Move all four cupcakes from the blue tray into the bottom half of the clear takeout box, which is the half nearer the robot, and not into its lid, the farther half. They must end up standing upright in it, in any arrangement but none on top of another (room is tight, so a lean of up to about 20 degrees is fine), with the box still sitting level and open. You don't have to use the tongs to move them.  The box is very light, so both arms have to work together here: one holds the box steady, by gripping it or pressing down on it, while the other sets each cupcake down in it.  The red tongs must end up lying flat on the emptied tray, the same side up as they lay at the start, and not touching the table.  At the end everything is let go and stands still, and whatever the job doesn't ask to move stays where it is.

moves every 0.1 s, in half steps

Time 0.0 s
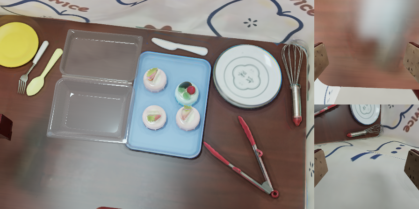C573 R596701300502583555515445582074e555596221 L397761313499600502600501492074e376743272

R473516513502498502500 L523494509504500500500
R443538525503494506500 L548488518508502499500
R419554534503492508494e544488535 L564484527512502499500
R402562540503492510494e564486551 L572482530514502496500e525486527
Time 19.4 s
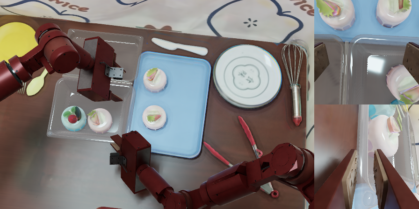C573 R471786316446555564507427568013e564701285 L478769350544590497498497400073e394707305

L595500551503438506500
L590500548502442504500
L586502544502446504500
L564522531502460504500
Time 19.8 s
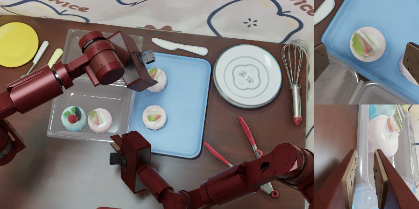C573 R471786316446555564507427568013e564701285 L497770360538591517541499409073e412704304

L545538519502474502500
L519524510500486502500
L506504499
hold
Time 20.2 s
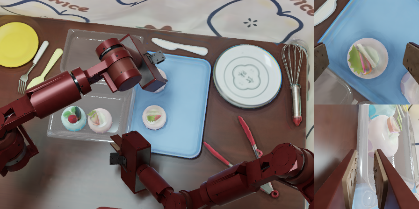C573 R471786316446555564507427568013e564701285 L501774362535592520549501413073e420705302

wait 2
L498524496
L495546493
L495550493
L500544496
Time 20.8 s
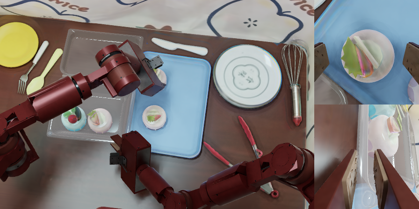C573 R471786316446555564507427568013e564701285 L499782361535592520549501413073e420708300

L500538498
L502534500
L500524500
L502516498
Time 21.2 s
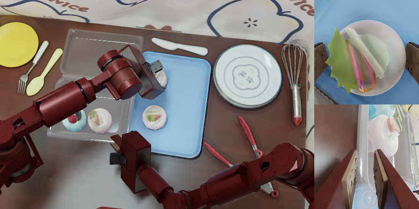C573 R471786316446555564507427568013e564701285 L499789361535592520549501413073e422711298

L502508500500500500474
L500502500500500500474
L500500500500500500489
L500500500500500500489
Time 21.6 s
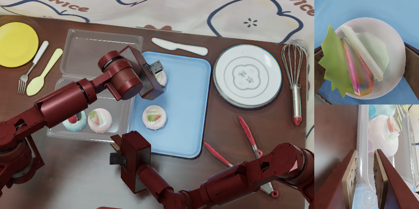C573 R471785316446555564507427568013e564701285 L500789361535592520549501413059e422711299

L500500500500500500489
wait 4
L500466500
L500432500
L479412496502488500490
L459404491500476500490
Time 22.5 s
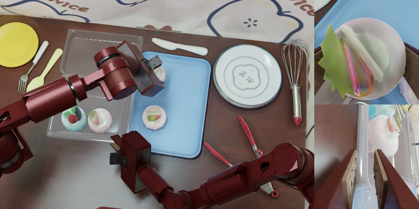C573 R471785316446555564507427568013e564701285 L497775360533592522555500417059e414708302

L427444482502460500490
L400482475502442500490
L390500471500438502490
L390502471500438502490
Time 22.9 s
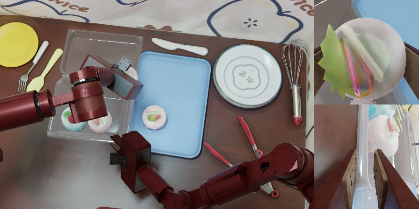C573 R471785316446555564507427568013e564701285 L477770354521591535586500449059e396712302

L392502468500438502490
L392502468500436502490
L406520471500444500490
L419540475500454500490e471550463
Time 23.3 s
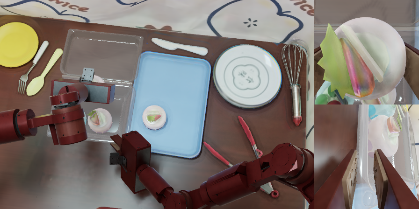C573 R471785316446555564507427568013e564701285 L455772348503591541600500492059e387720297

L456558487500476500490e486546465
L491574493
L500558496
L499542494
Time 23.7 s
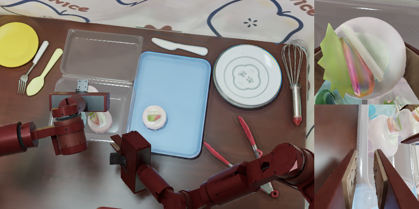C573 R471785316446555564507427568013e564701285 L452785346500591541600500498059e385727292

L500528496
L500518500
L500508500500500500515
L500502500500500500515
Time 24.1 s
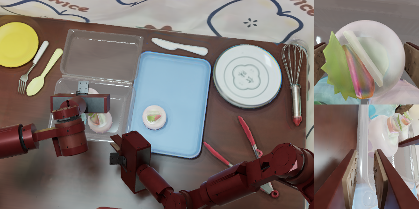C573 R471785316446555564507427568013e564701285 L452788346500591541600500499071e385728291

L500500500500500500505
hold
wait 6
L500466500
L500434500
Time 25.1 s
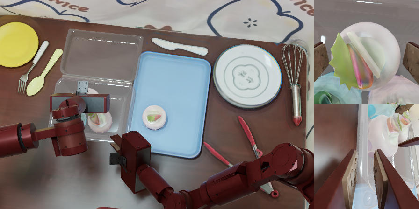C573 R471785316446555564507427568013e564701285 L451784346500591541600501498073e386726292

L524414495496510502500
L545406489492520503500
L580442480489536505500
L607482469483548508500
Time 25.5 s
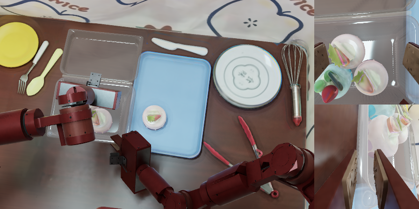C573 R471785316446555564507427568013e564701285 L464769342504594533597504477073e395718299

L617494464479552507500
L617496466479552507500e604466508
L615498466481550508500e611464501
L615502464481550508500
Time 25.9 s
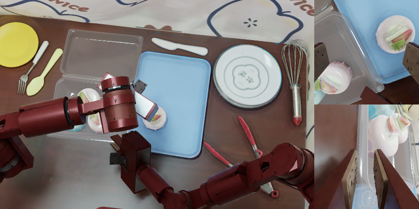C573 R471785316446555564507427568013e564701285 L489769335507599514580503440073e416710301

L584520476487536506500
L556538481490522503500
L527524491494512501500
L508504497
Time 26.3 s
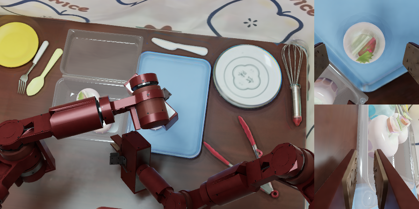C573 R471785316446555564507427568013e564701285 L499774332507599507570500428073e429707298

hold
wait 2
L498524502
L496546502
L496548500
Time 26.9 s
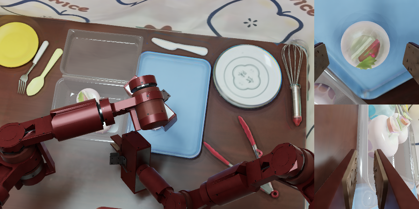C573 R471785316446555564507427568013e564701285 L499780332507599507570500428073e429709297

L498544500
L500538500
L500534498
L500524498e500494502
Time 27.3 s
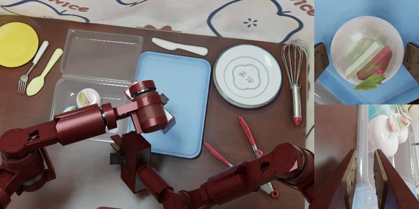C573 R471785316446555564507427568013e564701285 L498788332507599507570500428073e429712295

L500516500e501490506
L500506502502498500474
L500502500500500500474
L500500500500500500489
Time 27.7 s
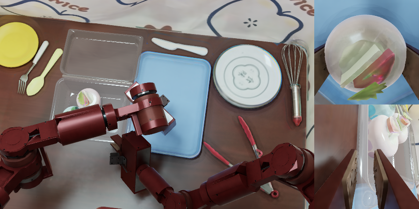C573 R471785316446555564507427568013e564701285 L499790332507599507570500428059e429711295

L500500500500500500489
L500500500500500500489
hold
hold
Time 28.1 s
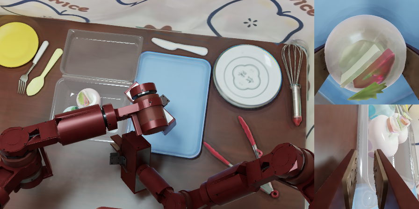C573 R471785316446555564507427568013e564701285 L499789332508599508570500429059e429711295

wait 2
L500464500
L500430500
L477412513
L456404521
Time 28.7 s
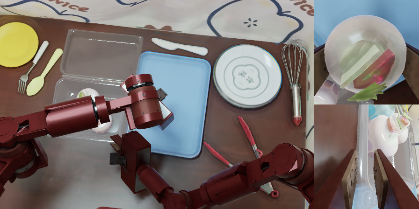C573 R471785316446555564507427568013e564701285 L495775333507599508570500428059e424706300

L422444535
L394484545
L391516545
L400536542
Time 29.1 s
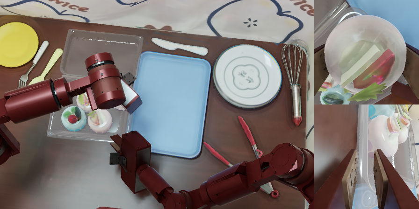C573 R471785316446555564507427568013e564701285 L474772342507599508570500428059e407706304

L444558523
L484572504
L497560494
L497544494
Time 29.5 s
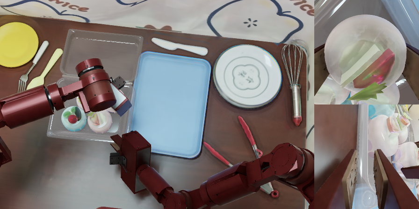C573 R471785316446555564507427568013e564701285 L470785343507599508570500429059e403712302

L498528496
L498518498
L500510500500500500515
L500502500500500500515
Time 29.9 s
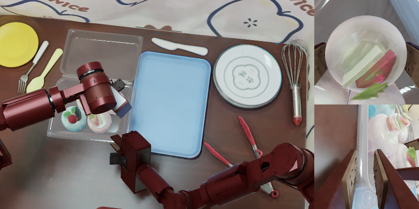C573 R471785316446555564507427568013e564701285 L469788343507599508570500429070e403714301

hold
hold
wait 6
L500474500
L500446500
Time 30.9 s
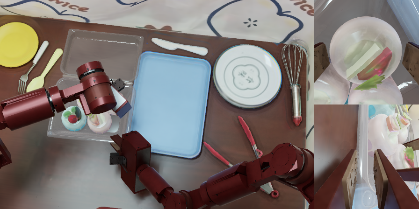C573 R471785316446555564507427568013e565702285 L469785343507599508570501428073e402712302

R500500500500500500522 L496420502
R500500502500500500522e518520498 L492402503
R500500502500500500505e522526497 L469406508
L445416513
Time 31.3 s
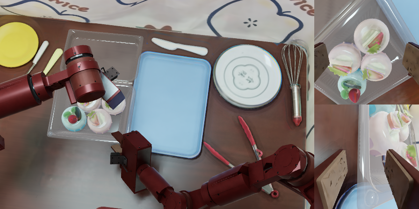C573 R471786316447555564508428569035e567703285 L465765344507599507570500428073e398705306

R516482480 L445436513
R534462462 L455452509e468488504
R540440467501494494500 L474476505e486500500
R537422473503486488500e543436527 L494494503
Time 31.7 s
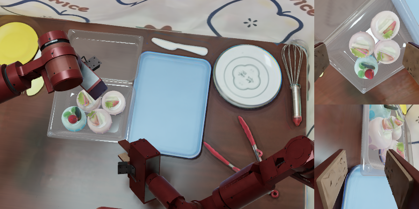C573 R478777308446557562502428569035e571695288 L457757346507599508570500429073e391702307

R533440488507472475506e535416526
R532466496508460463506
R528474499509454461507
R524478497509452461505
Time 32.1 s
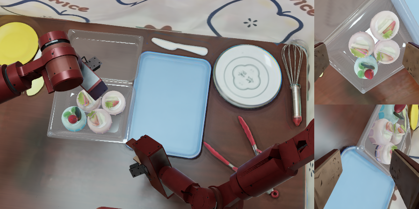C573 R486771306448570549462429559045e573673291 L457757346507599508570500429073e391702307

R524480497509454461506
R520482496509454461505
R515484494508454463505
R511484491506458467500
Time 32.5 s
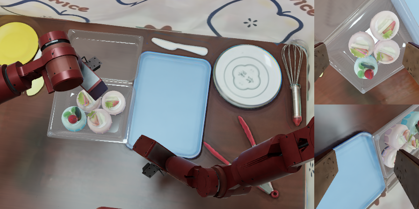C573 R492769305456581539428443540053e566652287 L457757346507599508570500429073e391702307

R505488491505468475500
R499490492504474483500e454454467
R491492491501484494500e474476481
R485494492500492500500
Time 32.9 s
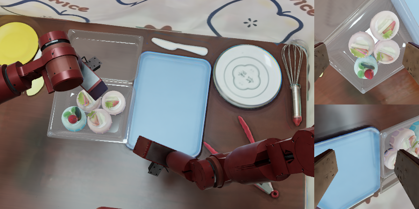C573 R496768306464586535415454526054e556641280 L457757346507599508570500429073e391702307

R484498488498494502500
R484498488498494504500
R485498490498496504500
R485496490
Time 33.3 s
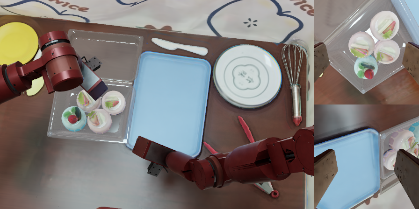C573 R495768306463586535415453526054e557641280 L457757346507599508570500429073e391702307

R491498493
R495500495
R496498496
R498498500
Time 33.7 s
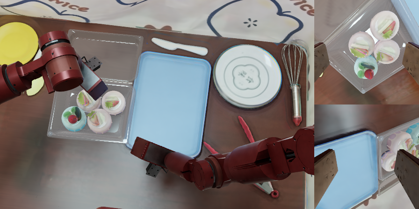C573 R494767305462586534415453525054e557642280 L457757346507599508570500429073e391702307

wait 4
R504502500502498498500e498498498
R518504502505494495500e498496496
R537506506509490491500e497490494
R555508506511486487500e495486491
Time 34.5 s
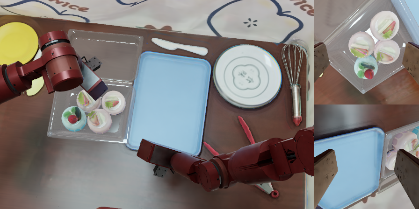C573 R500769305464586536412456517054e557640280 L457757346507599508570500429073e391702307

R569508506512484484500e495484489
R583508506516480482500e494482487
R595506503516478480500e492480485
R603502500514476478500e494478483
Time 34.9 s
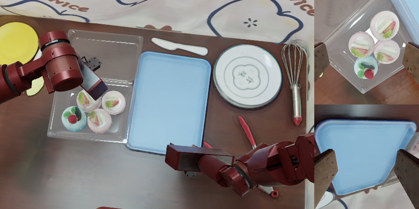C573 R519770306471587540405469499054e555636277 L457757346507599508570500429073e391702307

R610496495509476477500e494476483
R615492488505476477500e494474481
R617488484503478477500e494476481
R616484478502480480500e496478480
